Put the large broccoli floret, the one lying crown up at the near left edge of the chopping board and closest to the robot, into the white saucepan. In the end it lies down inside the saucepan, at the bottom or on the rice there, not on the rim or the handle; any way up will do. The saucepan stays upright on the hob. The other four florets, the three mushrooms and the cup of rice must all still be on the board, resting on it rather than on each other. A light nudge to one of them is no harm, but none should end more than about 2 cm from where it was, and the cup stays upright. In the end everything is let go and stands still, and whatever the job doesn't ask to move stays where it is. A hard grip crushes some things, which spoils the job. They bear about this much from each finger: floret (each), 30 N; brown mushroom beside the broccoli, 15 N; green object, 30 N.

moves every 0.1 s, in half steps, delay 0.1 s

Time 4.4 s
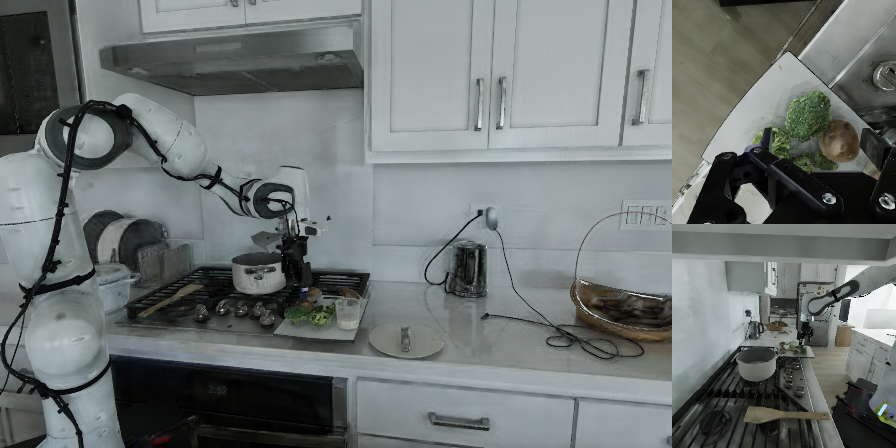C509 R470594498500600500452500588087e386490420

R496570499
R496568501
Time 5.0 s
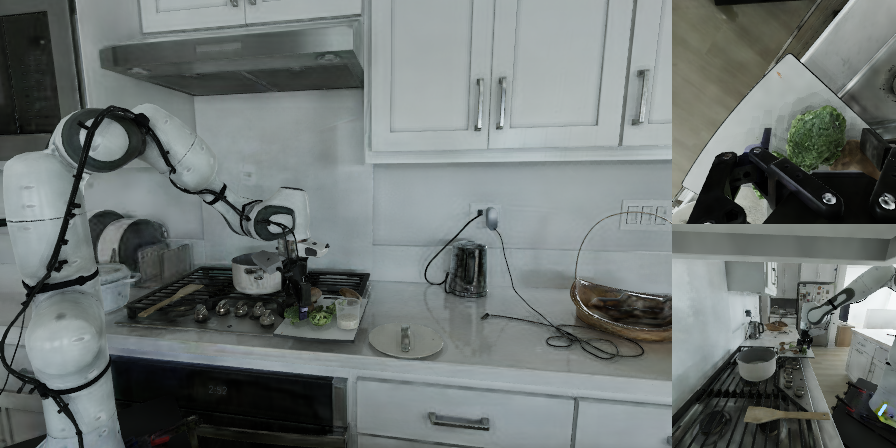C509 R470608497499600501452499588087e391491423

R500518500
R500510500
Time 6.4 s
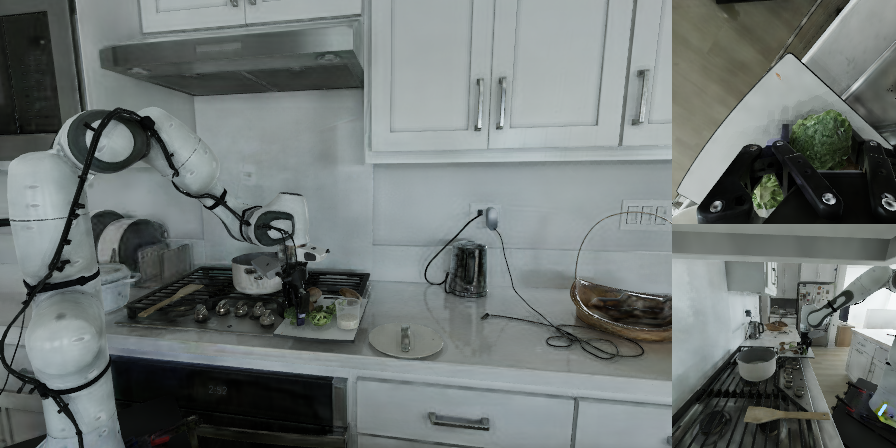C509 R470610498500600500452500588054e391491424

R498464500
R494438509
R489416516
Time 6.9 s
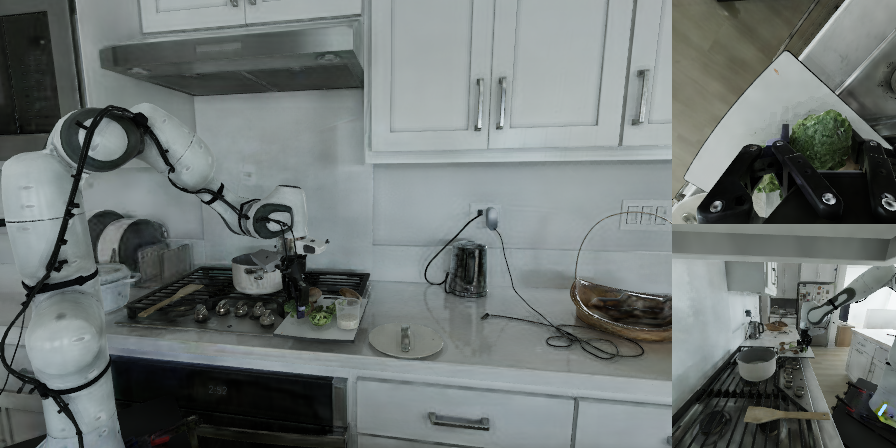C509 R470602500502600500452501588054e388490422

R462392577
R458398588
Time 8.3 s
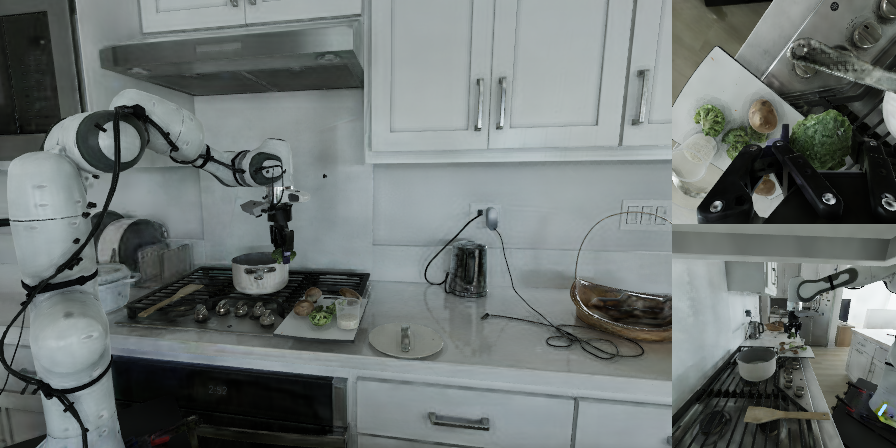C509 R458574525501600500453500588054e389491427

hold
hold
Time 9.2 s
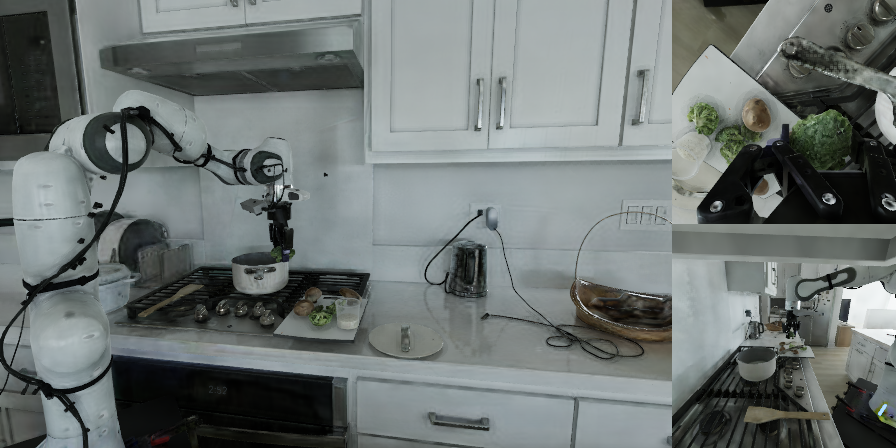C509 R455574530500600500451500587054e390492429

R465502574
R464502580
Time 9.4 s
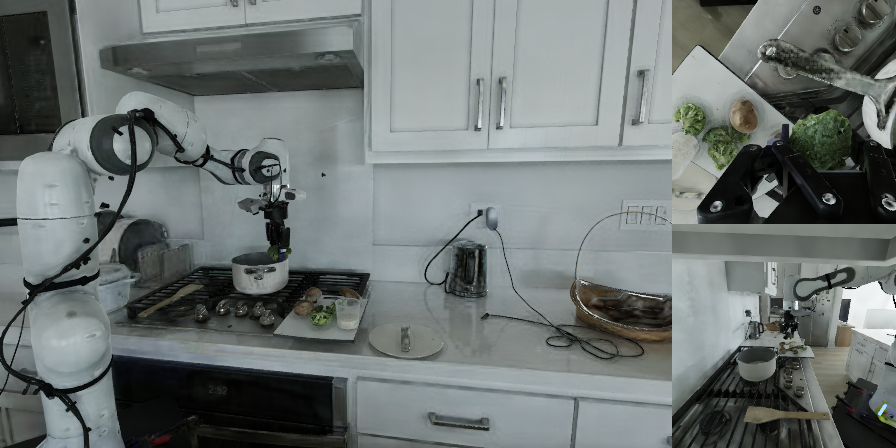C509 R452574534500600500450499587054e391493431

R462502589
R460502591
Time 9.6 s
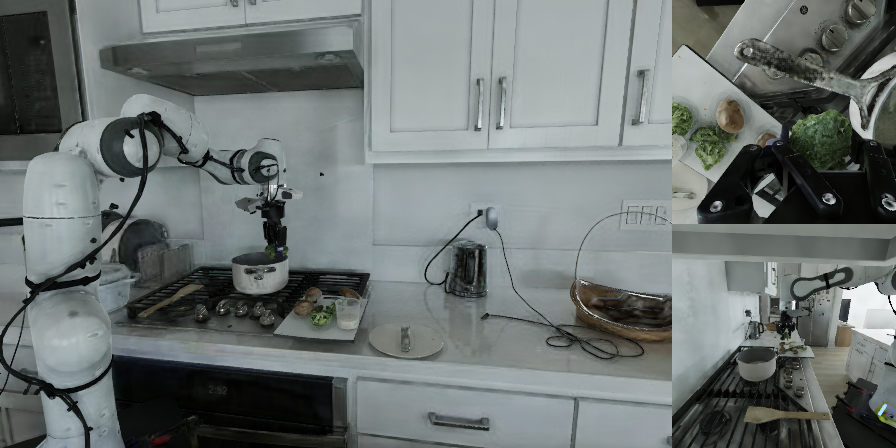C509 R449574540500600500450500587054e393494434

R462502591498506500500
R462500591498506500500
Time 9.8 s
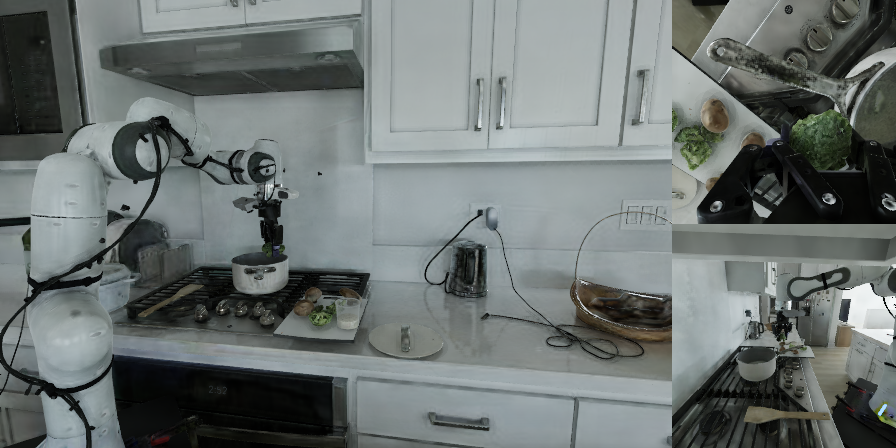C509 R445574547500600500450500587054e395495437

R463500593
R463500593
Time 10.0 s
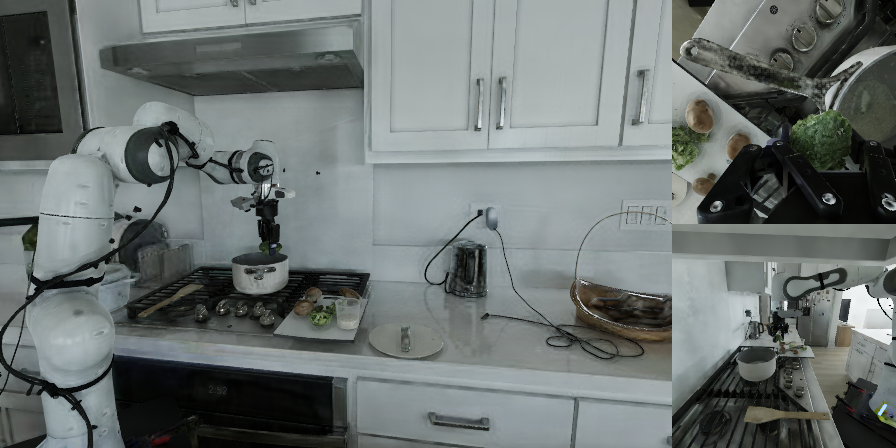C509 R442574553500600500450500587054e397497441

R461502595
R462504597
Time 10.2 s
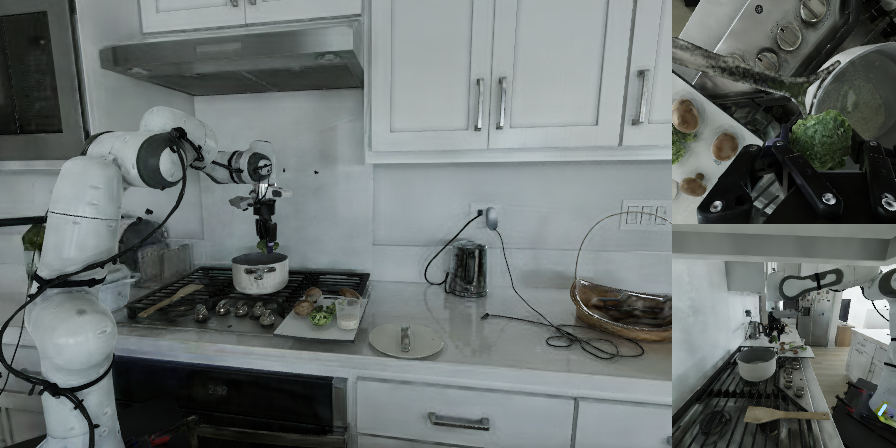C509 R439574559500600499450500587054e398500446

R461506595
R464524590
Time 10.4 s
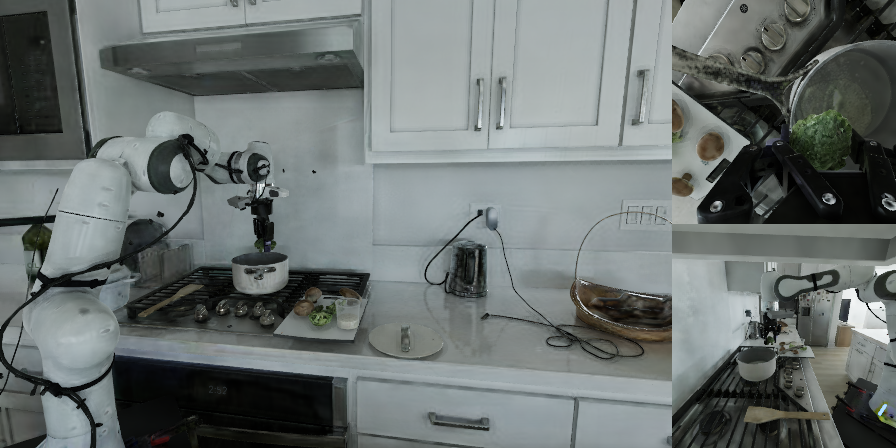C509 R435575565500600499450501587054e400502450

R466542586
R470552577
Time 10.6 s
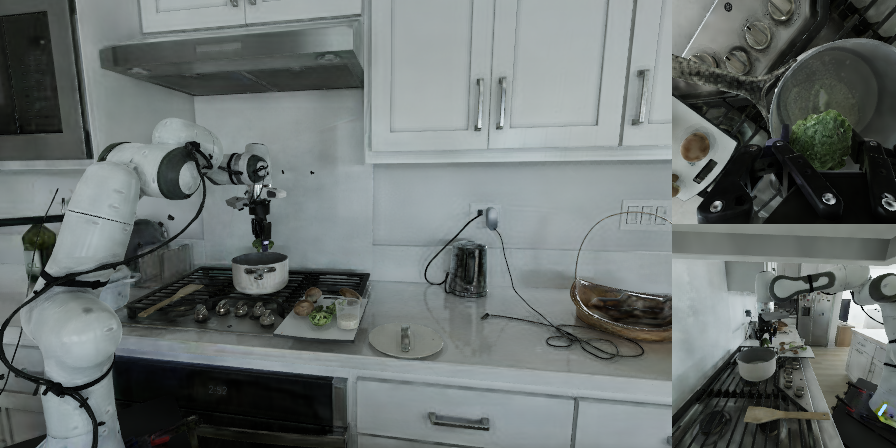C509 R433577571500600499451501587054e401506455

R479568559
R486578545
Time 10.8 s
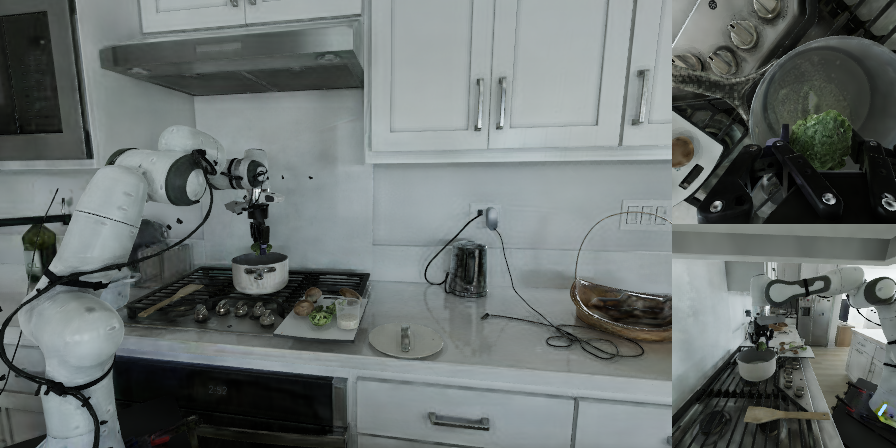C509 R430582575499600498451502587054e402509459

R495582536504504499500
R497582527506504499500
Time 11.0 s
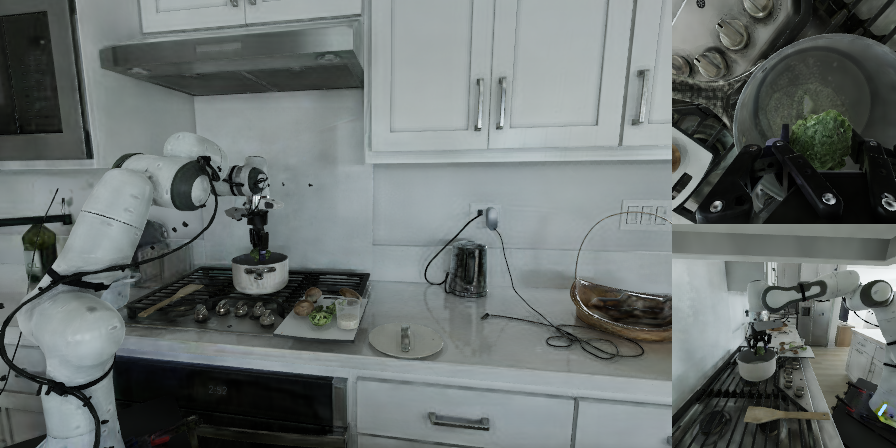C509 R430589577499600497451502587054e403511461

R499576518506504497500
R498566511506504497500
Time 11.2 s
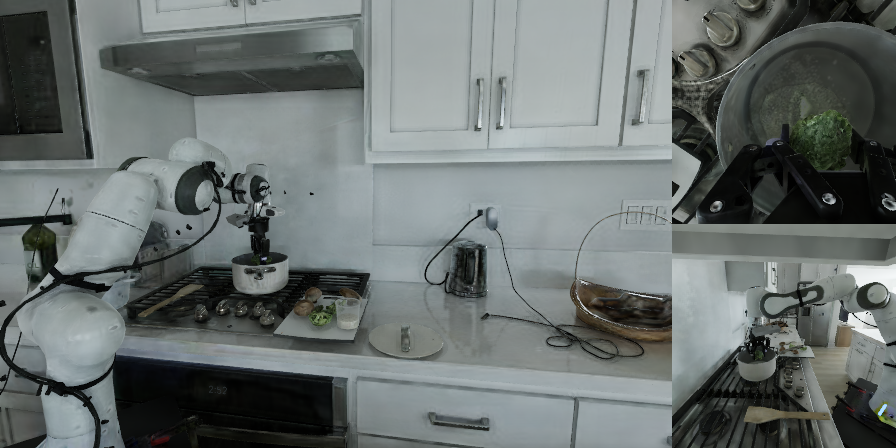C509 R430595578498600497451501587054e404513463

R499548506505504495500
R498536502505504495500
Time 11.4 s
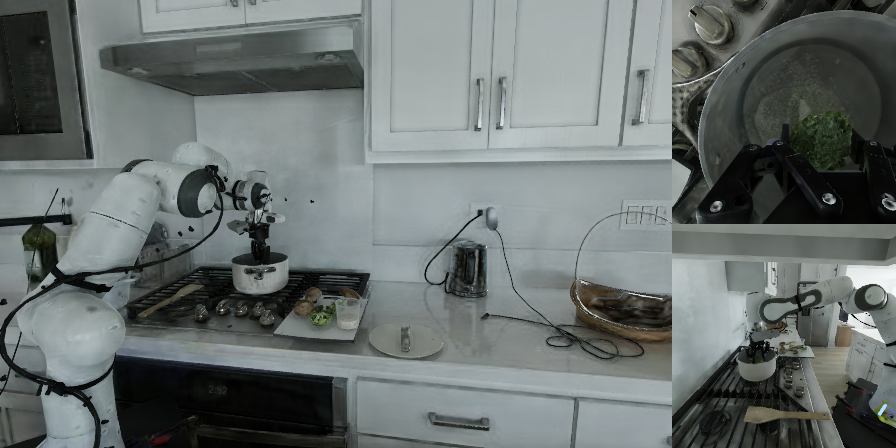C509 R429600579498600497451501587054e405514464

R500530502505504495500
R500528500505504495500
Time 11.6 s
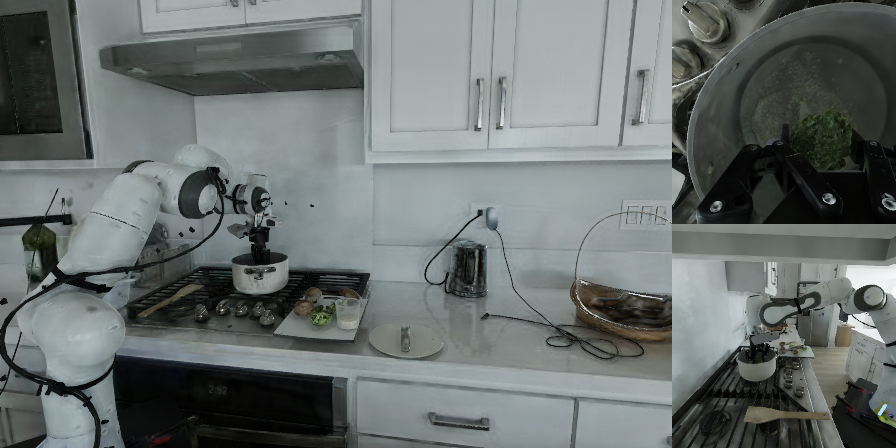C509 R429602579498600498451501587054e405515464

R500526502506504497500
R500524502506504497500
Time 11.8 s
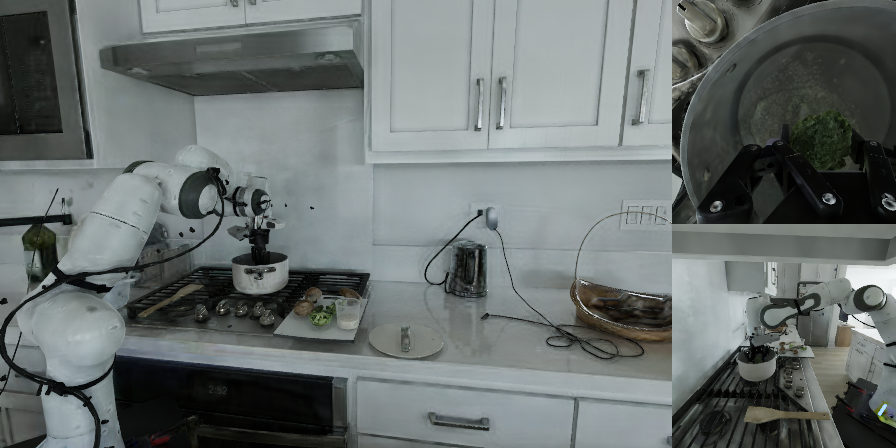C509 R429604579498600498451501587054e405515464

R500518502506504497500
R498518502504504497500
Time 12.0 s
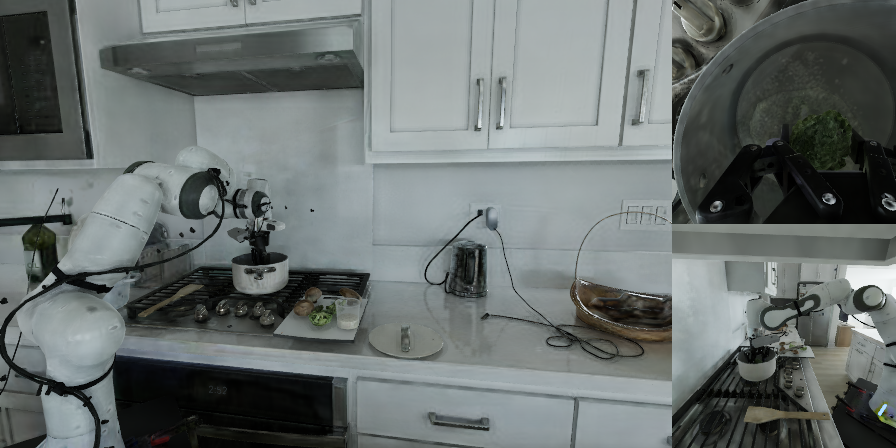C509 R430605579498600498451501587054e405515464

R498518500503504495500
R500520502505504495500
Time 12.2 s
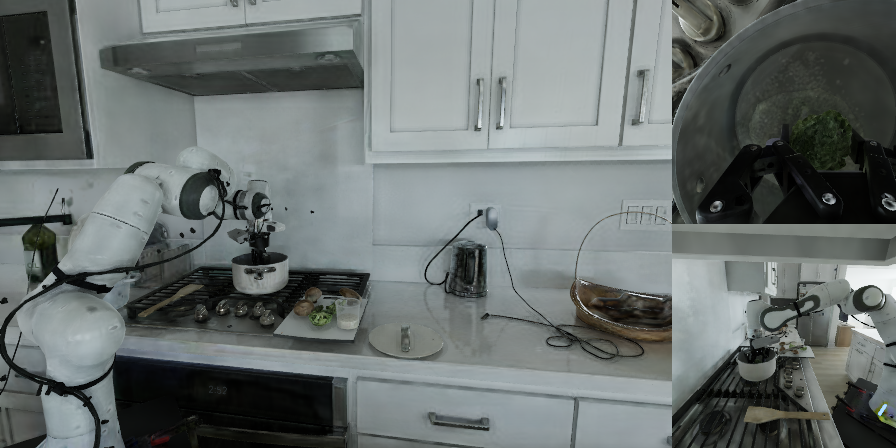C509 R429606579498600497451501587054e405515465

R500516502505504495500
R498510502506504497500
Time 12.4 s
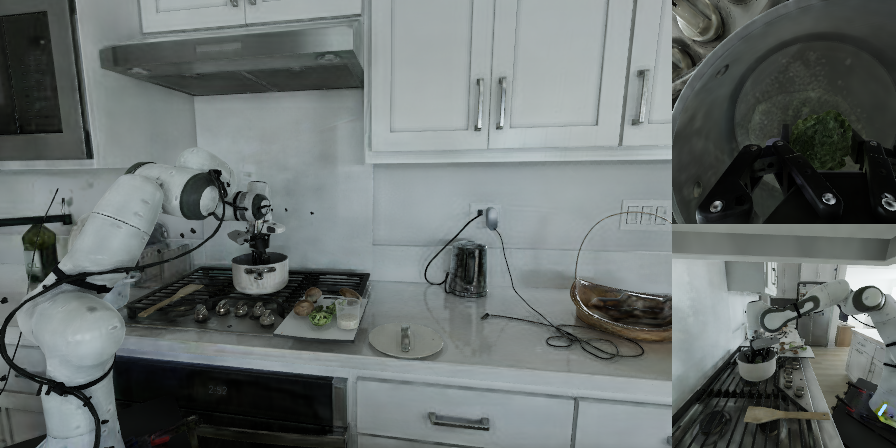C509 R429607579498600498451501587054e405516465

R498506502506504497500
R498502502506504497500
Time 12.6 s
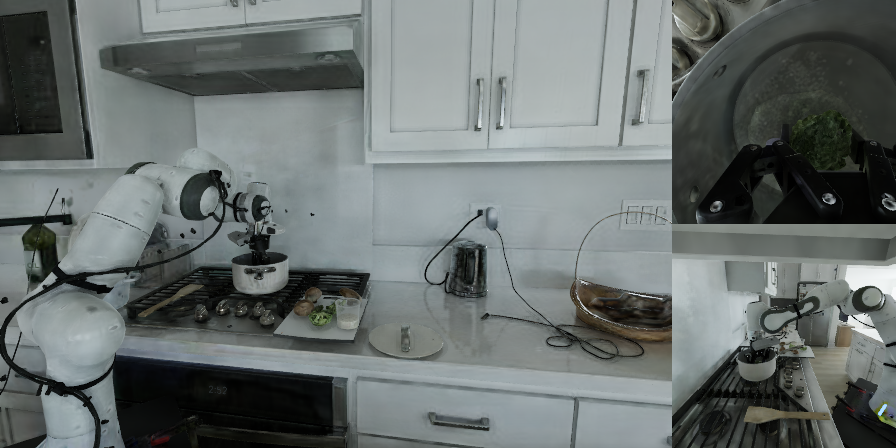C509 R429608579498600498451501587054e405516465

R500502502506504497500
R500502500504504497500
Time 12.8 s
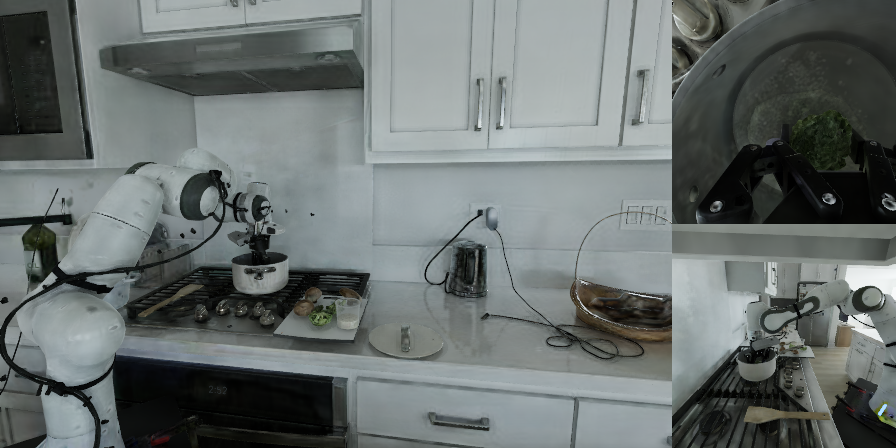C509 R430608579498600498451501587054e405516465

R500502498
R499500496
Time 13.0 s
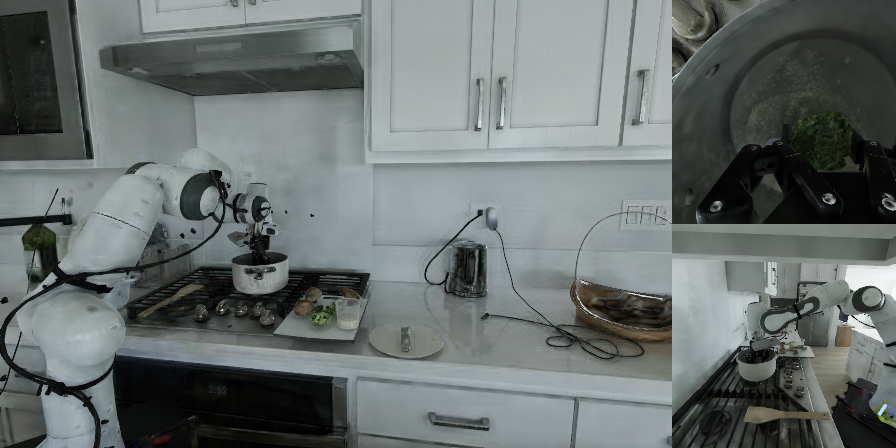C509 R429608580498600499452500588054e405516465

R499496496
R499494494
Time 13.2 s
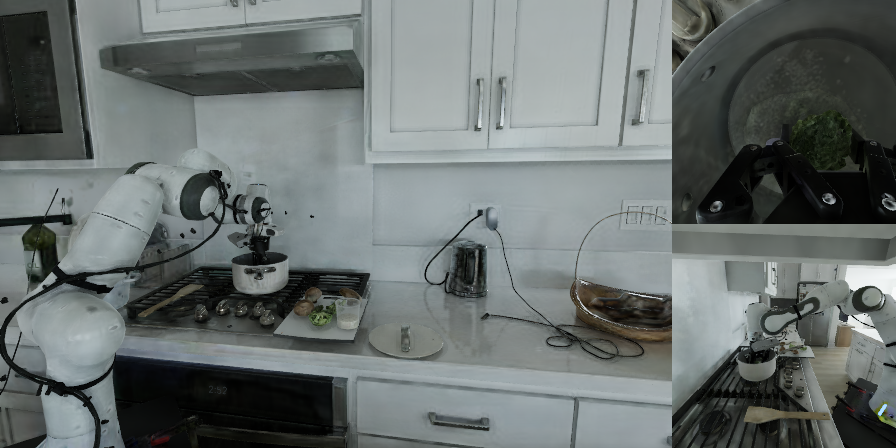C509 R429609580499600499452500588054e405515465

R499494496
R499496496
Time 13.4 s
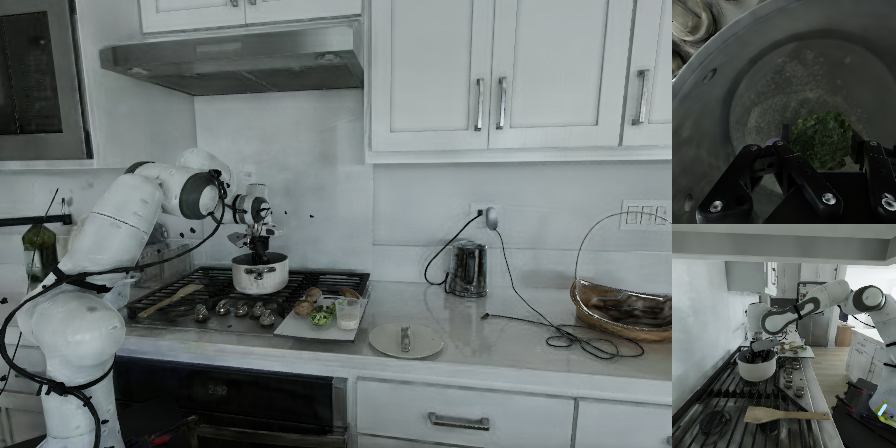C509 R429608579499600500453500588054e405515464

hold
hold
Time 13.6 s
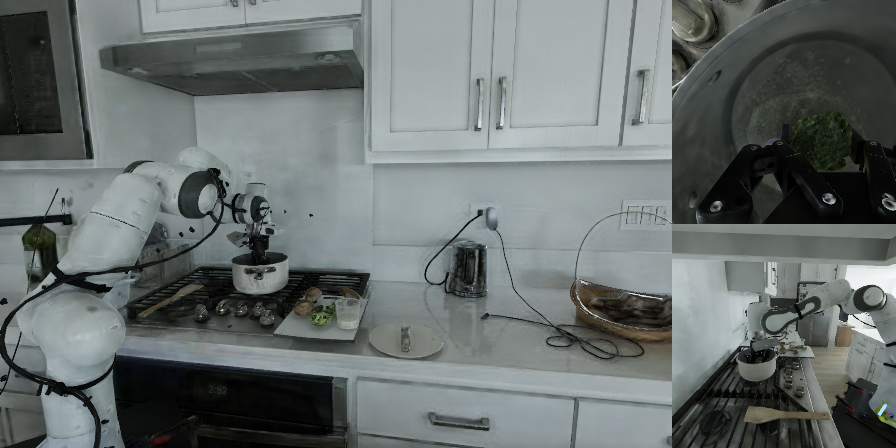C509 R429608579499600499452500588054e405515464

hold
hold
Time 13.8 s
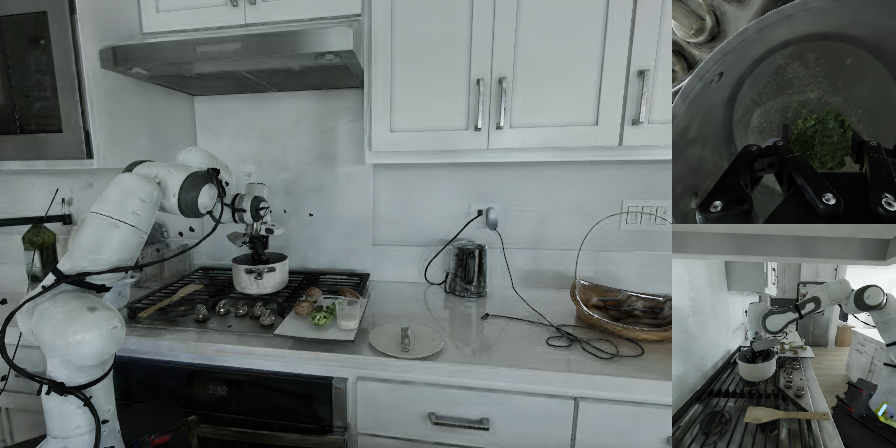C509 R429608579500600499452500588054e405514464

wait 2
R500498502500500500522
R500498502500500500522
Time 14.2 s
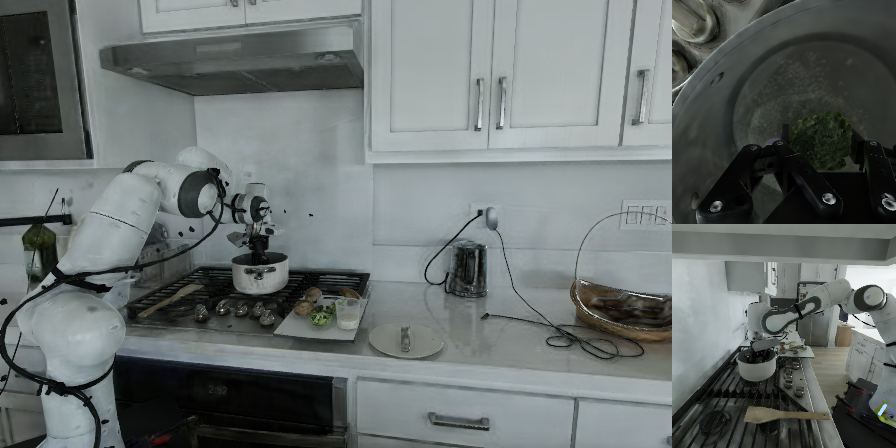C509 R429608579500600499452500588057e405514464

R500484502500500500519
R500470502500500500510
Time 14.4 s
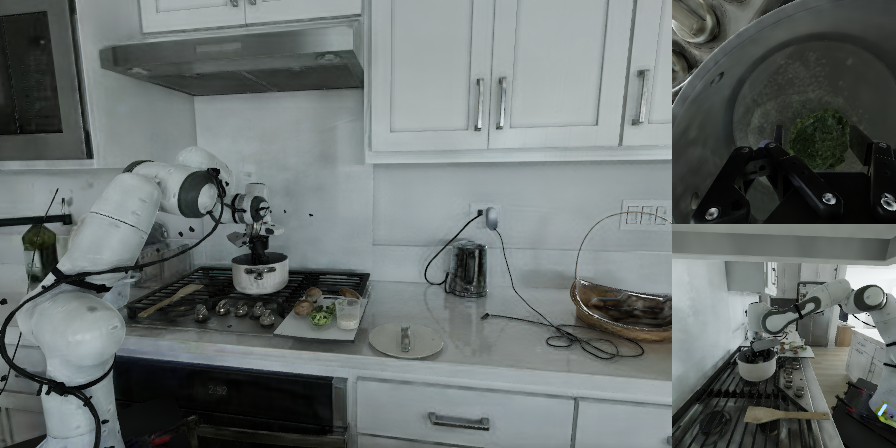C509 R429608579500600499452500588075e405514464

R500440502
R500414502
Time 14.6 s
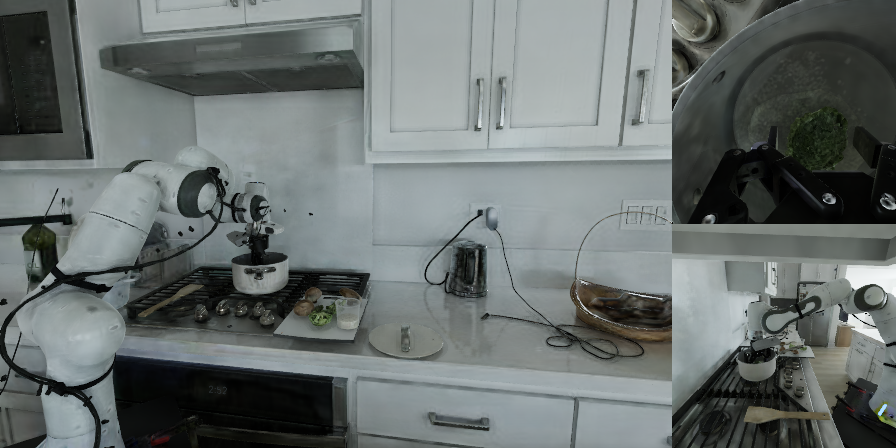C509 R430606579500600500452500588077e404514463

R498382500
R496360499
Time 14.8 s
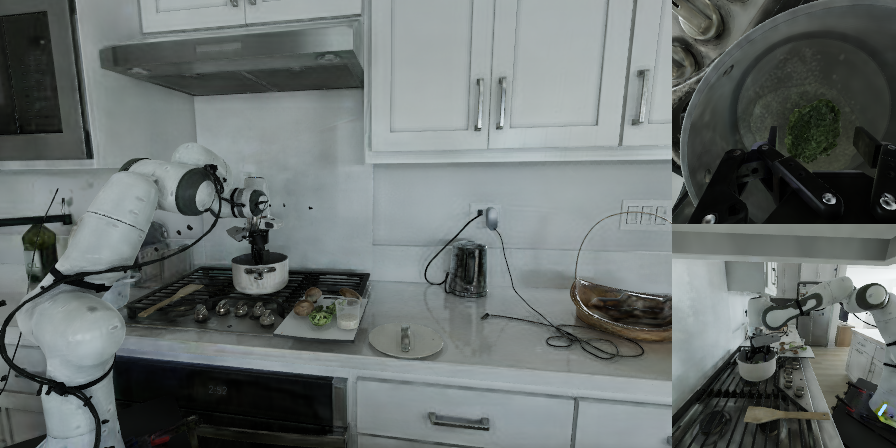C509 R430598579502600501453500588077e403512462

R492360500
R490368500499498506500
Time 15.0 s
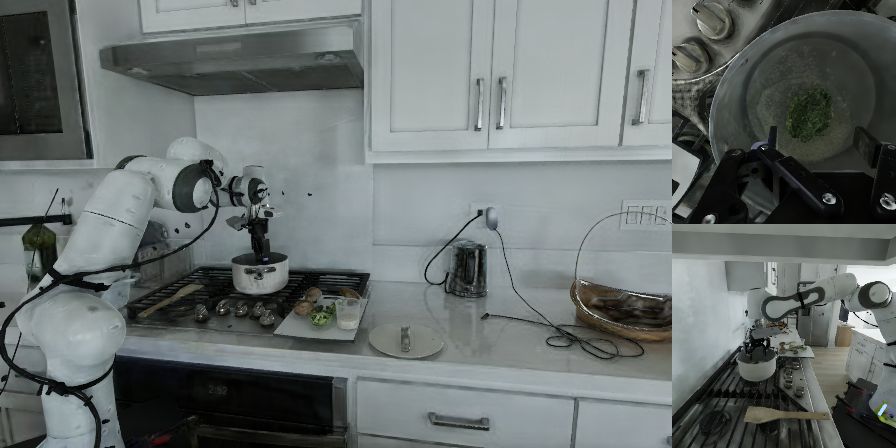C509 R431587579503600500453501588077e402511461

R488414502498498509500
R488456502498496511500
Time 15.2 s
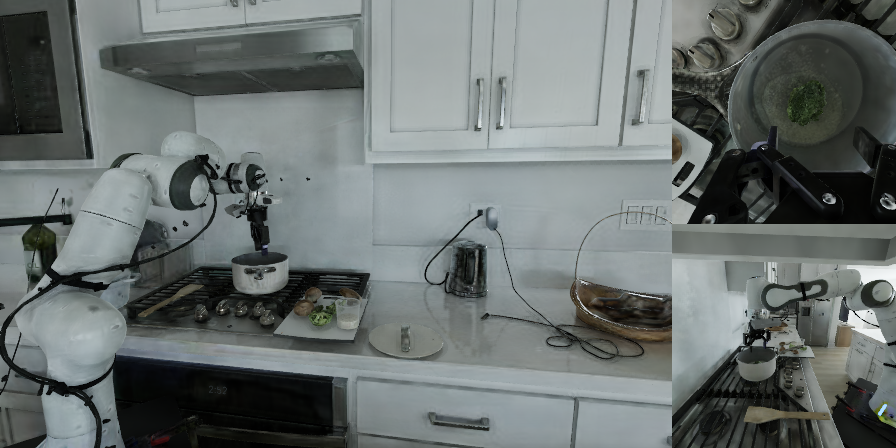C509 R431578579504600501454501589077e401510461

R488488502498496511500
R488502502496496511500
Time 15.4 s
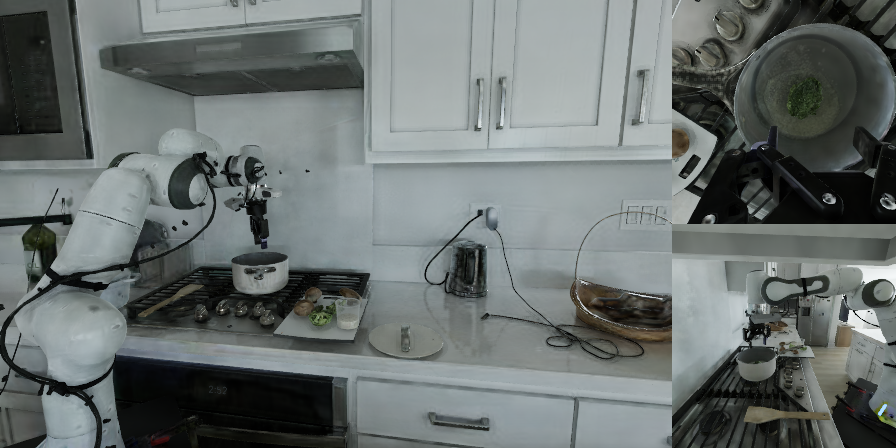C509 R431576579504600501454501589077e401510460

R488504502496496511500
R489504504496496511500
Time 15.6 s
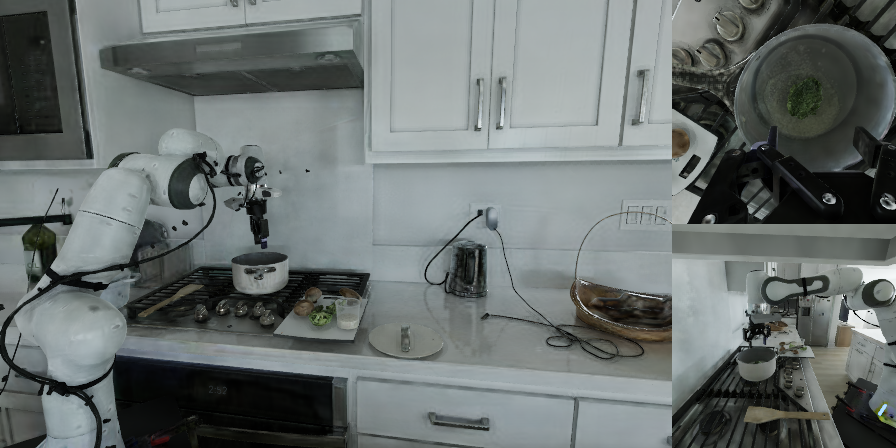C509 R431576578504600500454501589077e401510461

R491502508500496508500
R493500507499496506500
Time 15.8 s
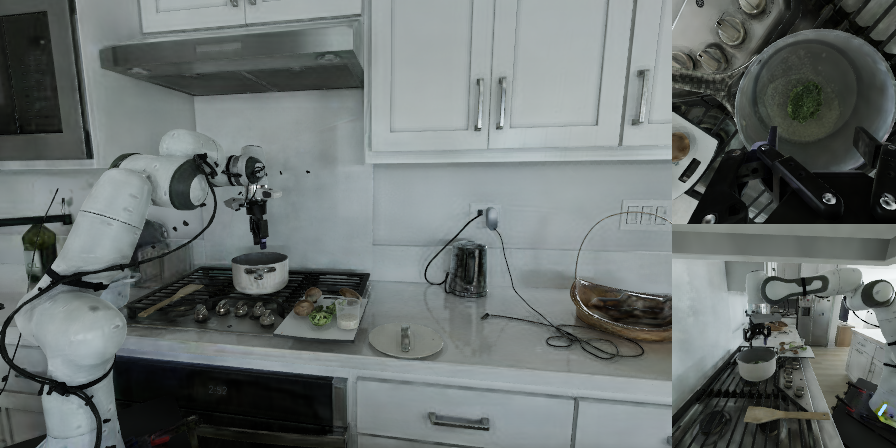C509 R430577578501600500453501588077e401510461

R495500505
R496498503
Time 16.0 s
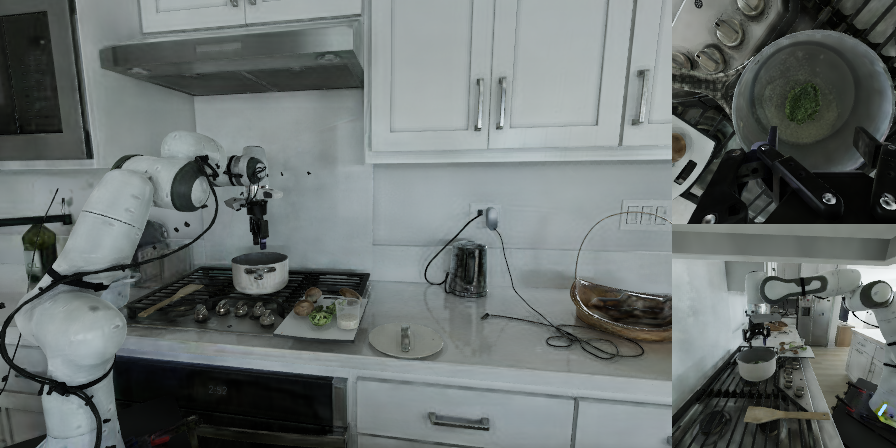C509 R430577579500600499453501588077e401511462

hold
hold
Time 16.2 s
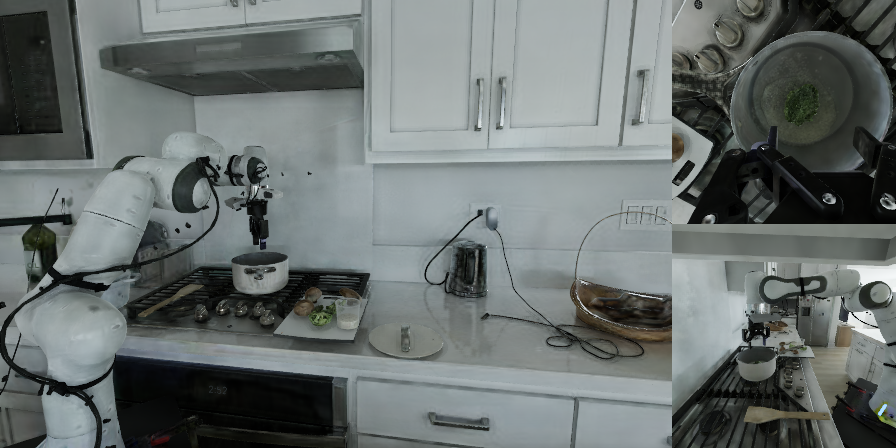C509 R429577579500600499452500588077e402512462

hold
hold
